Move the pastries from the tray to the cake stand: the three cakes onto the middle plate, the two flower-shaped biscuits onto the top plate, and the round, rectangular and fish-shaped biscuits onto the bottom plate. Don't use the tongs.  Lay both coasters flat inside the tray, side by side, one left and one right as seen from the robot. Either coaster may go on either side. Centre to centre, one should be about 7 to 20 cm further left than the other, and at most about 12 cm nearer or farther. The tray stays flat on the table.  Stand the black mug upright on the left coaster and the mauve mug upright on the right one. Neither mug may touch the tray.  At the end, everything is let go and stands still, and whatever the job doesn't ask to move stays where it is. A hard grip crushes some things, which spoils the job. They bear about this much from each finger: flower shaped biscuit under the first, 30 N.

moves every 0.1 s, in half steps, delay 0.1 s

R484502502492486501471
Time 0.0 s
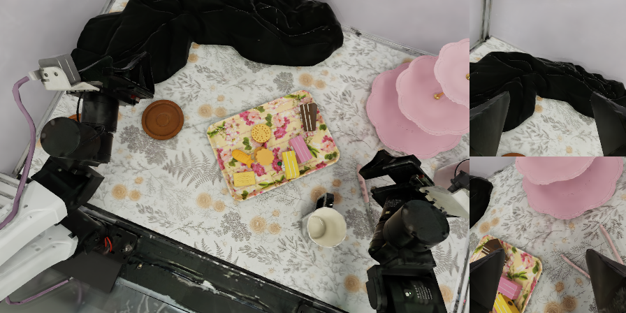C578 R576644276552535578572531438087 L445628328512490599591460485087

R467504503483472505471
R452506504476460505478
R445496507474454504500
R443494508473452502500
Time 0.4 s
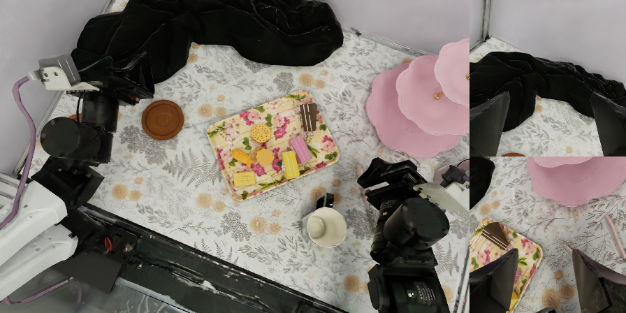C578 R572646276542542580578528444058 L445628328512490599591460485087

R440500507468450502500
R441508502468450500500
R440510500467450498500
R439516499468450496500
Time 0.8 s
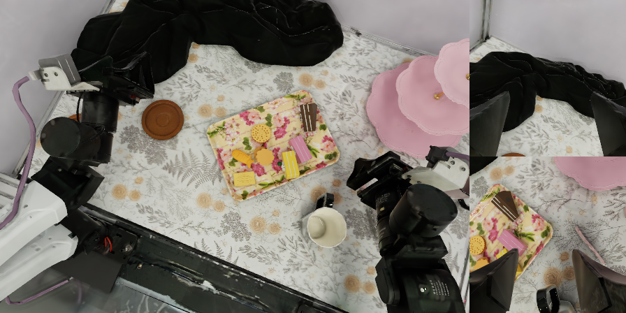C578 R564647277524555580588523459058 L445628328512490599591460485087

R438518501468450496500
R436522502470450495500
R436524502471450492500
R435530500473450491500
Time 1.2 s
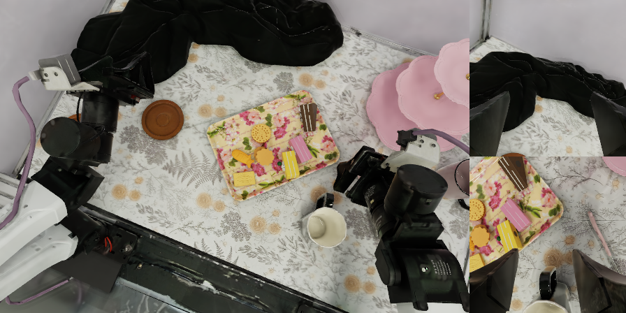C578 R556652277507568573595516475058 L445628328512490599591460485087

R438532501472452490500
R439536503474452489500
R441538504475454486500
R445538503478456487500
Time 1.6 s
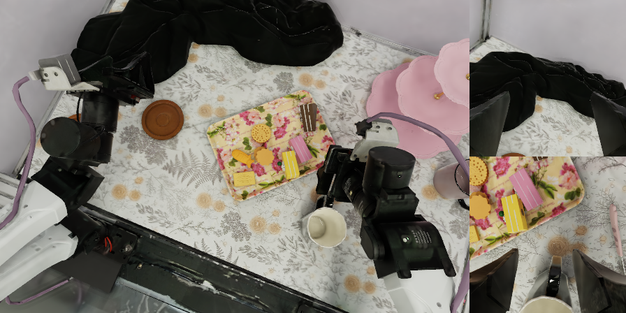C578 R547660277496579562599510494058 L445628328512490599591460485087

R453532501480460488500
R461524505485466489500
R474508506493476492500
R477504507495480493500
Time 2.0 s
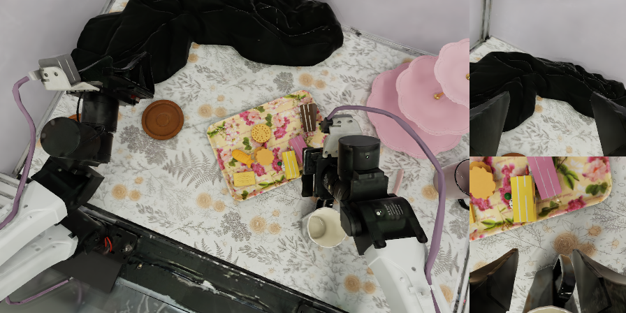C578 R540667277490586550599505511058 L445628328512490599591460485087

R479502506496484495500
R480502508496484495500
R480504508496484495500
R481502506496486495500
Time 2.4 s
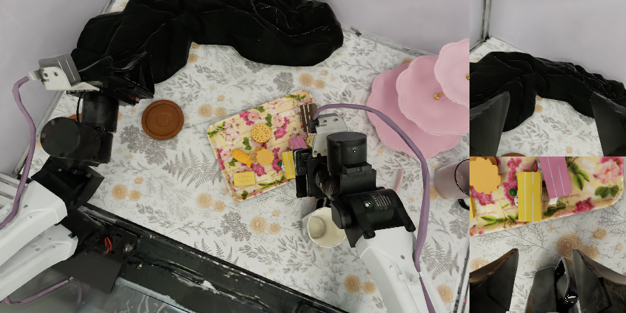C578 R538669277489588547598503518058 L445628328512490599591460485087

R481500507496486495500
R481500507496486495500
R486498508499488496500
R490496506501492497500
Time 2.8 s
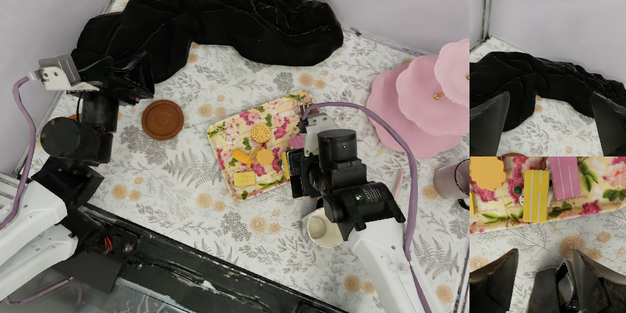C578 R536671277488589543597502523058 L445628328512490599591460485087

R493492505
R494490507
R494490507
R494490507
R494490507
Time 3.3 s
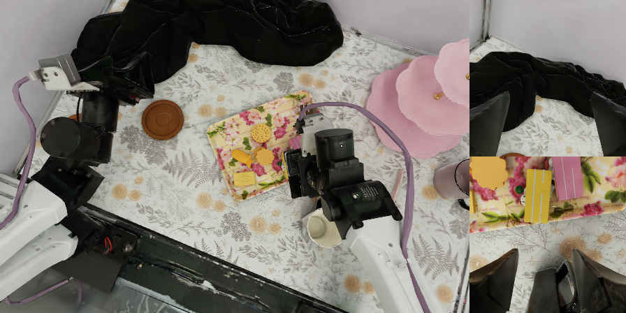C578 R535672277488590543597501525058 L445628328512490599591460485087

R496490506
R499494503
hold
hold
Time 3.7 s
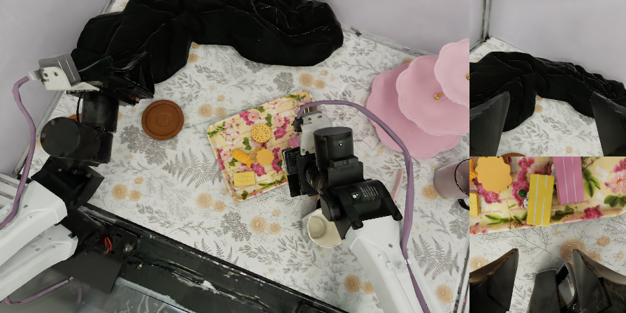C578 R535670278488589544597501526058 L445628328512490599591460485087

hold
R496522506
R491544514
R491544514
R489554515
R492552512
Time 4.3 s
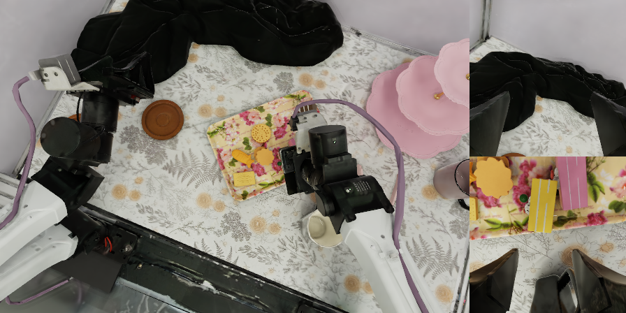C578 R534674279487590543596501527058 L445628328512490599591460485087

R493546509
R495546509
R496542506500502500500
R498538505
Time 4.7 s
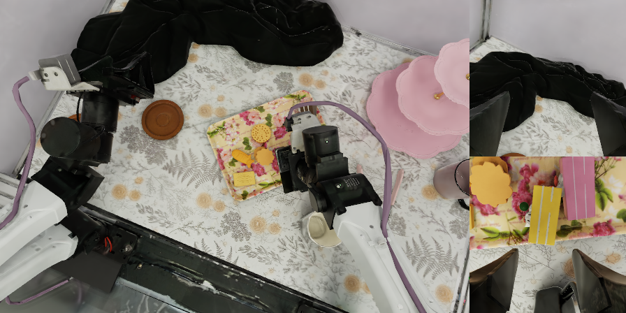C578 R532679281487590543596501528058 L445628328512490599591460485087

R499534503
R502532499
R502532499
R502534499
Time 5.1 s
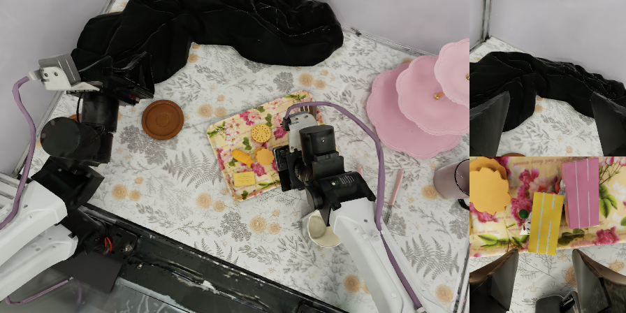C578 R532682282487589543596501528058 L445628328512490599591460485087

R501536497
R503530497
R502524495
R502518495
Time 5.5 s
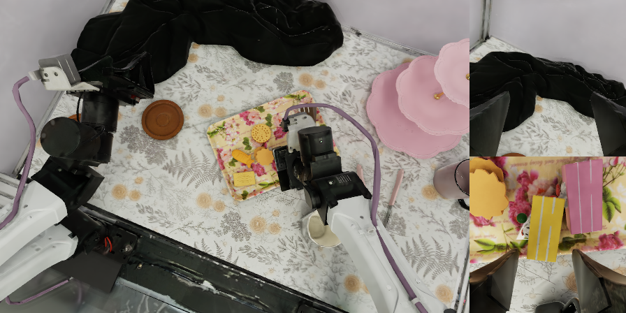C578 R532685282487590543596501528058 L445628328512490599591460485087

R502518495
R503518492
R503518492
R503516492
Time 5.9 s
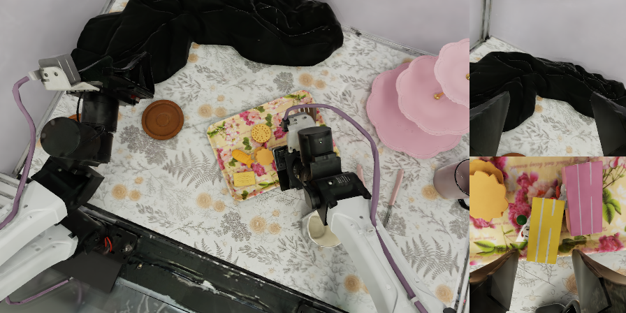C578 R532686282487589543596501528058 L445628328512490599591460485087

R501508497
hold
hold
hold
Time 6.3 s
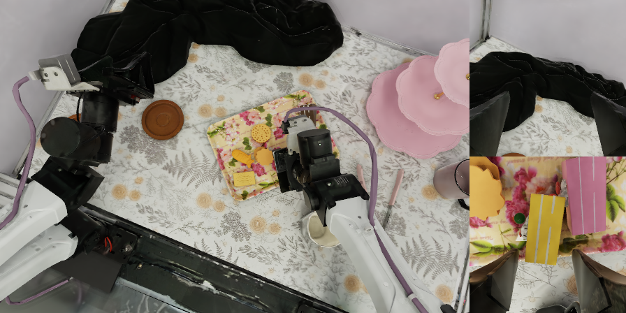C578 R532687282487590543596501527058 L445628328512490599591460485087

hold
hold
R502500499500500500460
R502500499500500500460
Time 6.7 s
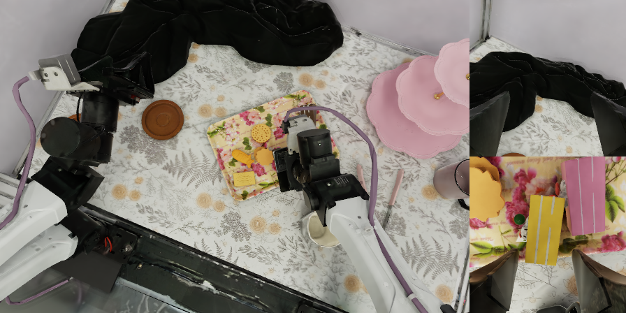C578 R532687282488589543596501527053 L445628328512490599591460485087

R502500499500500500460
R500500500500500500476
R500500500500498500477
R500500500500500500477
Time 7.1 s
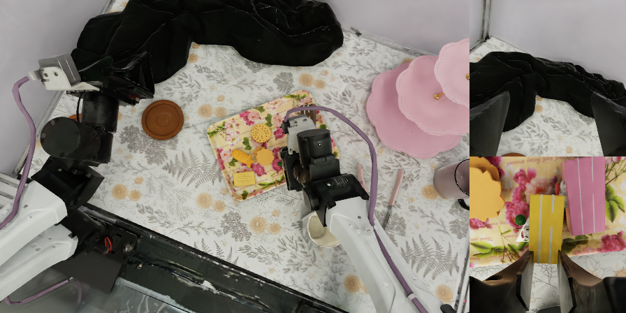C578 R532687282488589543596501527025 L445628328512490599591460485087

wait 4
R499474498
R499446498
R502422499
R504398500
R516388507507508501490
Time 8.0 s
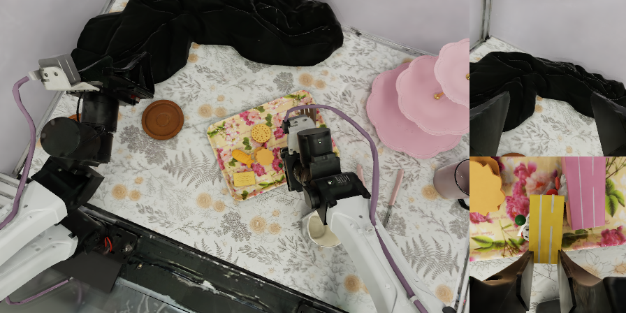C578 R532685281488591540596501527025 L445628328512490599591460485087

R527390504510512503490
R548408500510522503490
R566422499509532501490
R581430504511540500490
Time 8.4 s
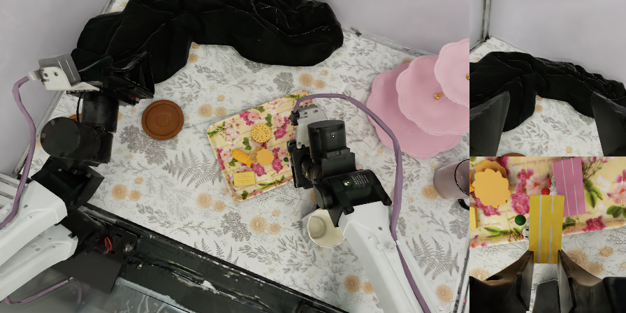C578 R535673281489589543597501522024 L445628328512490599591460485087

R585432509513542501490
R589430512515544500490
R590428516517544500490
R590426516519546499490
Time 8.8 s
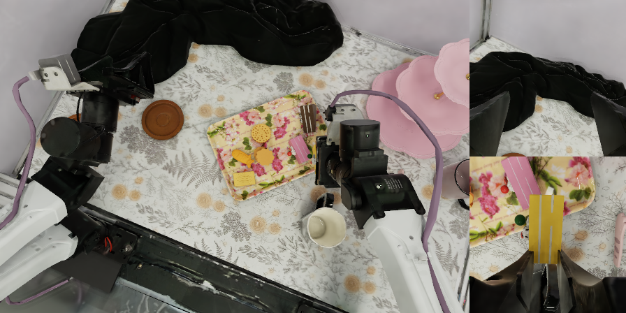C578 R548669281498589546600500503024 L445628328512490599591460485087

R590428514521546498490
R591428511520546496490
R593426512520546496490
R594424514519546494490
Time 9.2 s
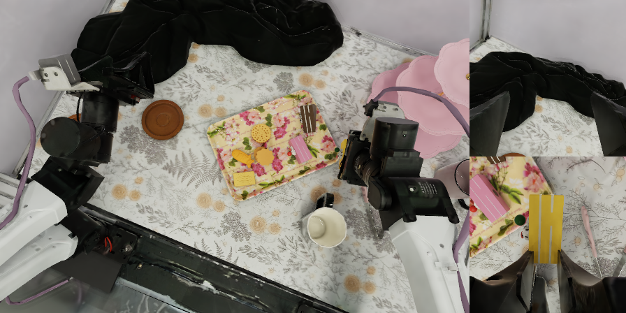C578 R560664282509586549598500481024 L445628328512490599591460485087

R595424512519546494490
R568438507516534496490
R562442505513532495490
R558448505513528495490
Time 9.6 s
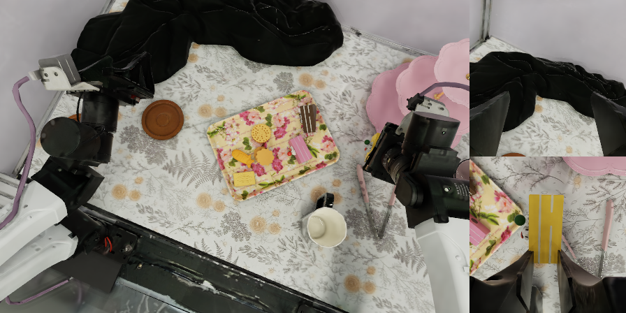C578 R572659283521584551593500463024 L445628328512490599591460485087

R561446506513528495490
R552452505511524496490
R543458504510522494490
R536462505509518494490
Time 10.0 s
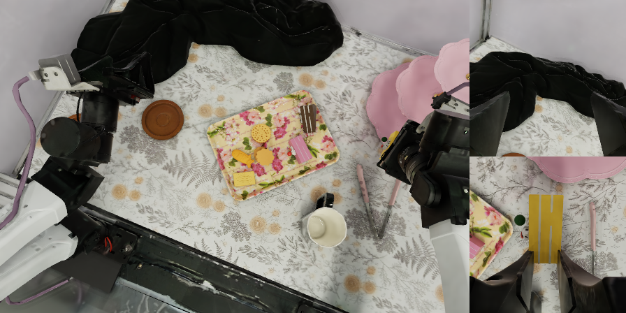C578 R579655283527582551588500453024 L445628328512490599591460485087

R536464505507518495490
R539464506507518495490
R537466507507516495490
R534472504507516495490
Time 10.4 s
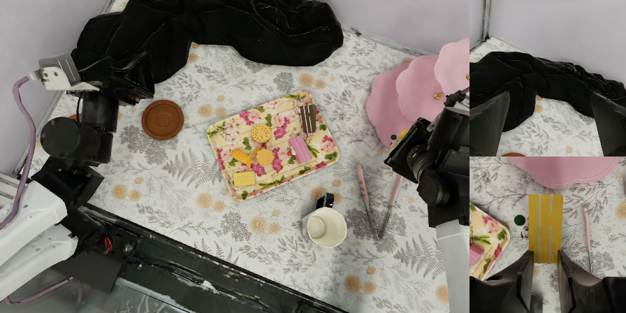C578 R582653284531580551585500448024 L445628328512490599591460485087

R533474502505514496490
R534474504505514496490
R527474504505512496490
R521476504505510496490
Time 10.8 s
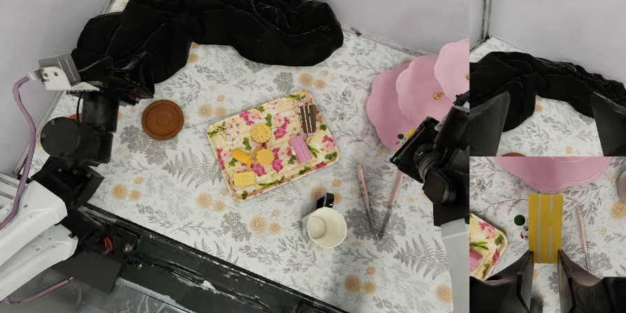C578 R585652284534580550583500444024 L445628328512490599591460485087

R517478504503508497490
R515478505503506497490
R515478505503506497490
R514478503505504496490
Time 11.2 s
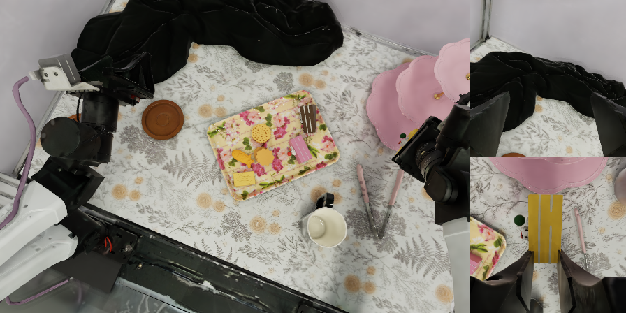C578 R586652284535580549582499443024 L445628328512490599591460485087

R514480503506504498490
R511488500
R506490500
R501492502
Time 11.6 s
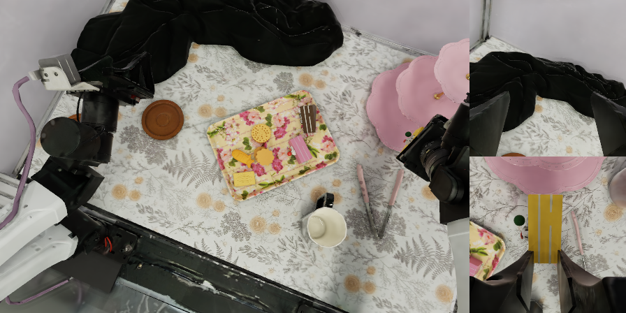C578 R587650284537579550581499441024 L445628328512490599591460485087

R498494501
R498494501
R498494501
R498496501
R498496501
R498496501
R498496501
R498496501
R498496501
R498496501
R498496501
R512498519
R528500538
R541504555
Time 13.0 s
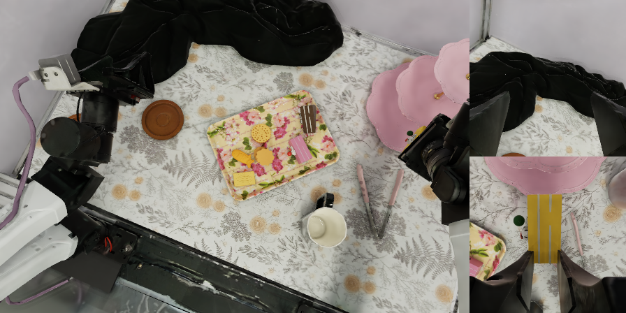C578 R588648285537578551581500441024 L445628328512490599591460485087

R549522562
R545540558490496502490
R538542552488496503490
R528534538490494502490
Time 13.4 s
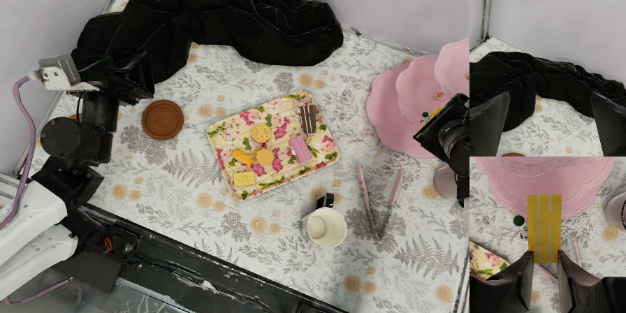C578 R595647294539576552579501439024 L445628328512490599591460485087

R523534530493494503490
R519538520491494504490
R516540519491494504490
R514542518491496504490
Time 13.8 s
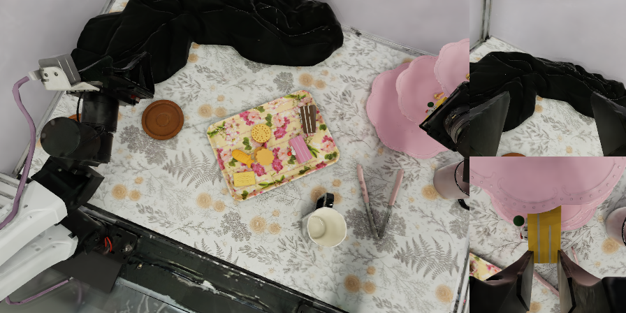C578 R599647299539576552579501439024 L445628328512490599591460485087

R510544513491496504490
R509544512491496504490
R510544513493496503490
R512546514493496503490
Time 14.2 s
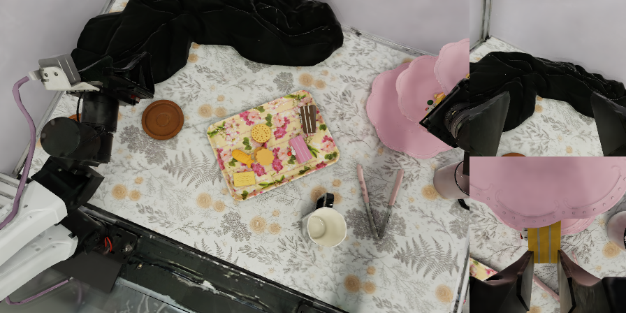C578 R600649300539576552579501439024 L445628328512490599591460485087

R509542512493494503490
R507536512494494500490
R506530510496494501490
R506526510
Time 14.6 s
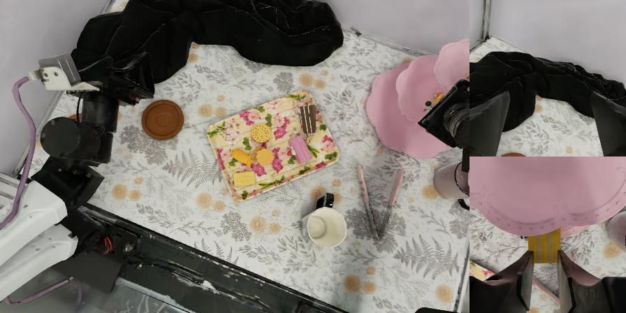C578 R601651301538577551580500439024 L445628328512490599591460485087

R504528511
R506528509494496502490
R503528507494498502490
R501520504
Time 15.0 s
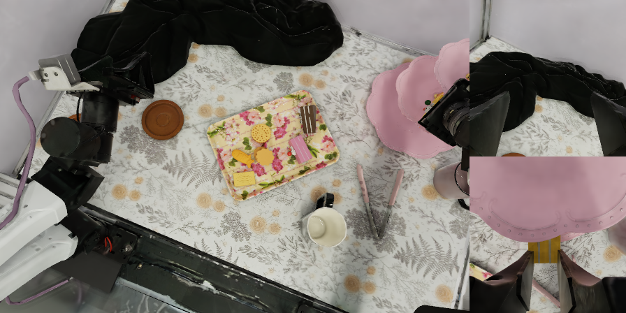C578 R601653302537578551580500440024 L445628328512490599591460485087

R501506502
R500496500
R500492500
R500494500
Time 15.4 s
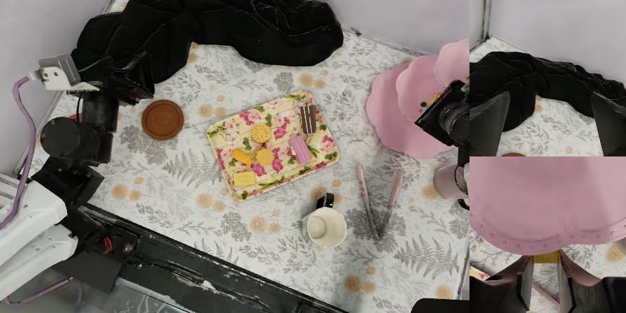C578 R601655302536579550581500441024 L445628328512490599591460485087

R500494500
R500494500
R499496498
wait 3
R499496498500500500524
R499492498499500498524
R485482478499500498523
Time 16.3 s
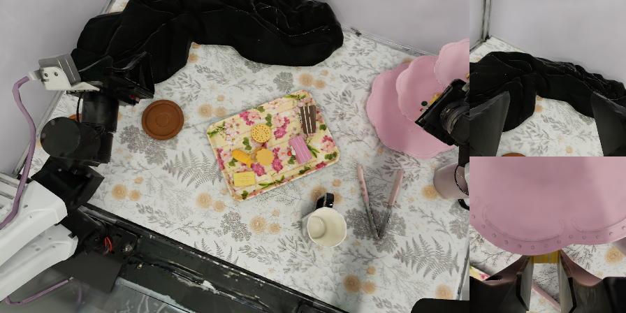C578 R601655302536579550581500441035 L445628328512490599591460485087

R470470458
R452462439499498498500
R444456425499496498500
R431472435499488498500
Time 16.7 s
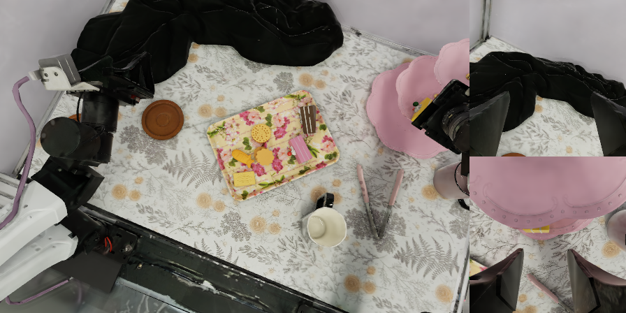C578 R599651298537578551581500441047 L445628328512490599591460485087

R424494444497482499500
R418526457497472499500
R413544472499462498500
R410548486503452497500
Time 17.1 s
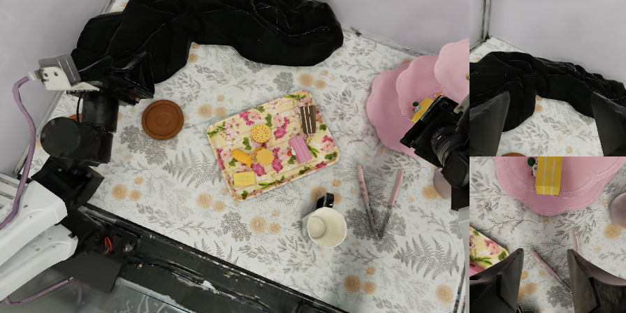C578 R589648290533577555585500448047 L445628328512490599591460485087

R408544496507446497500
R406538503511444496500
R405538504514442497500
R403538504514442497500
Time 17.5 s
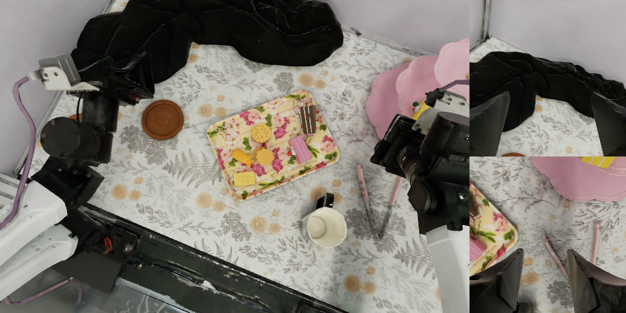C578 R576655287521576561595500469047 L445628328512490599591460485087

R403538504514442499500
R403538504514442499500
R402540503515442500500
R427528501513456499500
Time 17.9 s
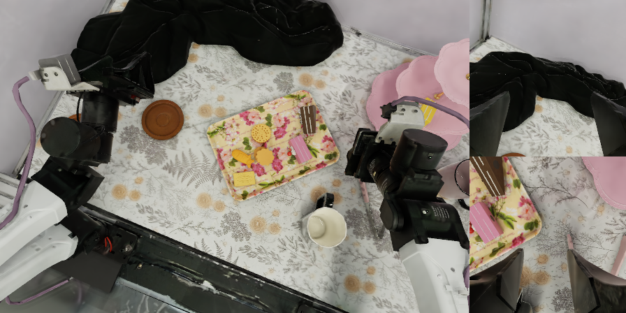C578 R563662287505573568600500493047 L445628328512490599591460485087

R432524501513458501500
R436520502512462502500
R435522498512462502500
R445518496507470501500
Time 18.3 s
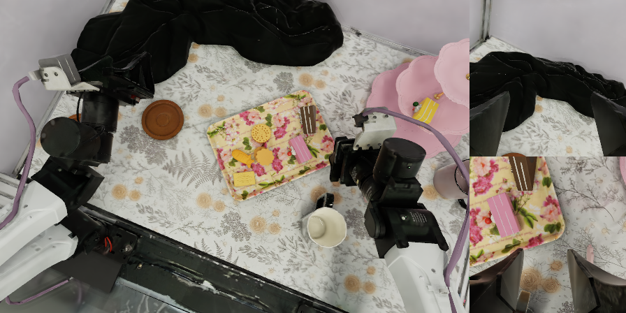C578 R555666287492570571599500511047 L445628328512490599591460485087

R452518493507472501500
R457516494505476502500
R458520491504476500500
R460520490503478501500
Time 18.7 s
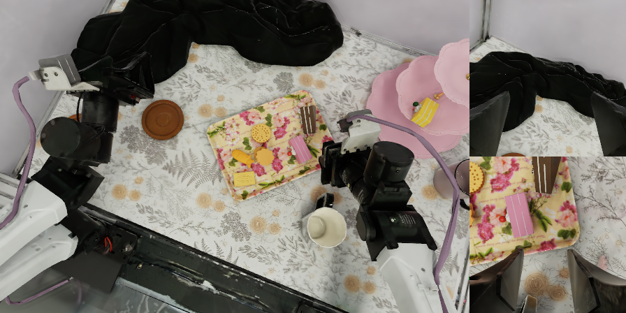C578 R549667288484568572598500521047 L445628328512490599591460485087

R461520490503478501500
R466520490501480502500
R465522488501482502500
R465524488501482502500
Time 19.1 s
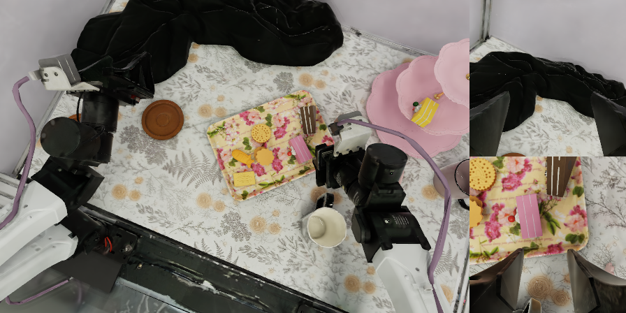C578 R546668288480566572596499528047 L445628328512490599591460485087

R469524487499484503500
R476522488497488503500
R481518490497490503500
R483520490496492501500
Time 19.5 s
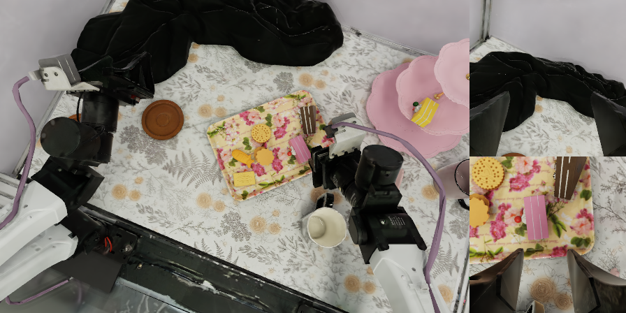C578 R544668288477566572595499532047 L445628328512490599591460485087

R485520489496492501500
R485520489496492501500
R487520488496494501500
R490516491
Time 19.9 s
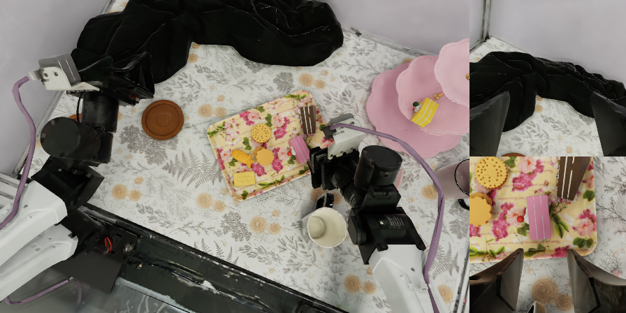C578 R543669287475566571594499534047 L445628328512490599591460485087

R494510496
R498504501
hold
hold
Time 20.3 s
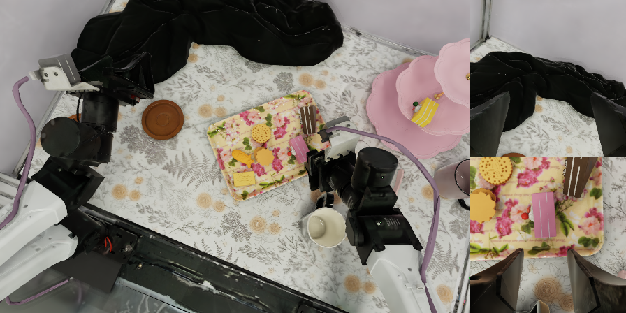C578 R542670286473566570594500535047 L445628328512490599591460485087

hold
hold
hold
R497520510500498500510
R492540518500496500510
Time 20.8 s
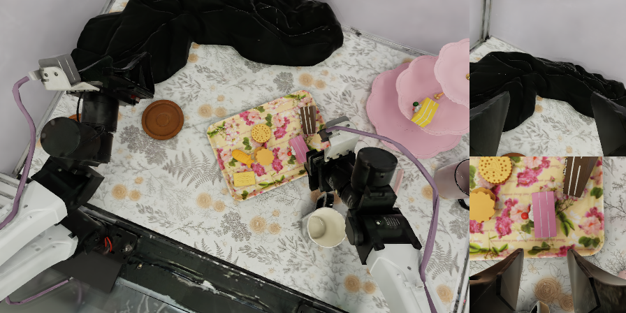C578 R542671286473566570594500535049 L445628328512490599591460485087

R489554526500494500508
R488554524500492500500
R491534521504494500500
R493520520506496500500
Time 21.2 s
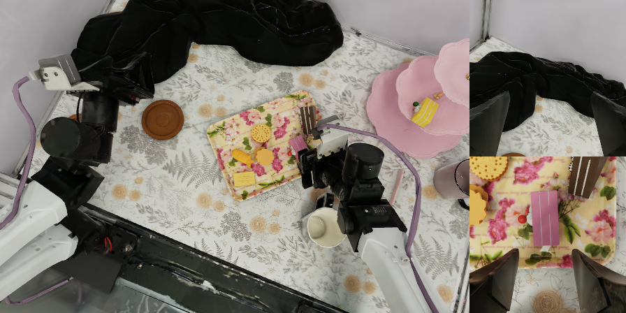C578 R541680289472568567593501537057 L445628328512490599591460485087

R494514517506496500500
R493516516504496500500
R496516510
R497514508
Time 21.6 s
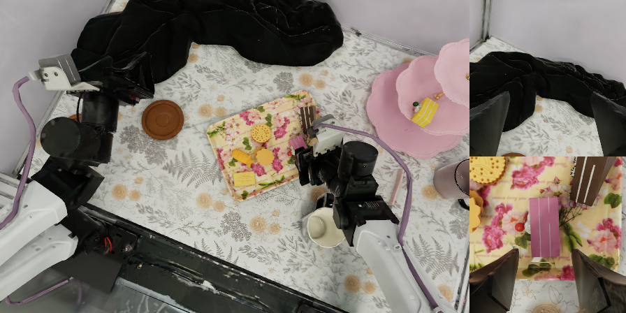C578 R540683291471567568592501539057 L445628328512490599591460485087

R498512505
R497514503
R497516503
R496512501
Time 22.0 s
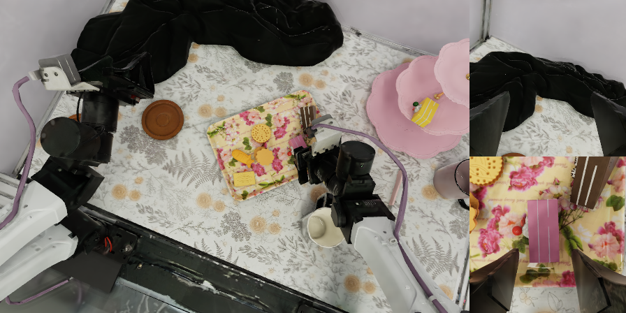C578 R540685292471567568592501539057 L445628328512490599591460485087

R498506501
hold
hold
hold
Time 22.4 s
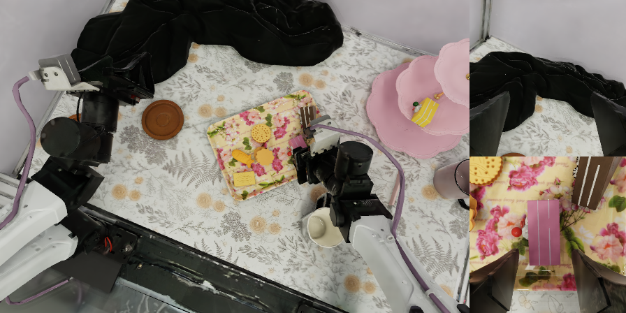C578 R540686292471567569592500539057 L445628328512490599591460485087

hold
hold
hold
hold
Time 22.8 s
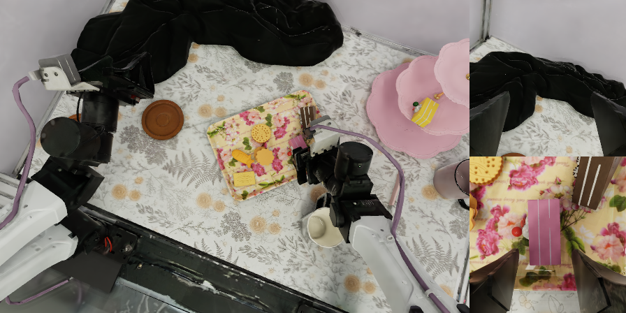C578 R539687292470567568592501539057 L445628328512490599591460485087

hold
R501498502502500499460
R501500502502500499460
R501498502502500499460
R501498502500500500476
